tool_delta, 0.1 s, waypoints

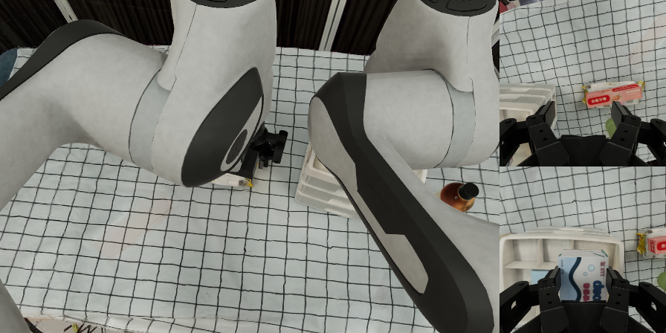R 182 574 265, 1 100 0, -97 0 24, 50. L -20 526 226, 1 100 0, -96 1 27, 68. Camera 871, 0 93 37, 100 0 0

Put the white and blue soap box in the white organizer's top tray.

R494516498499500504460 L500501501500500499500
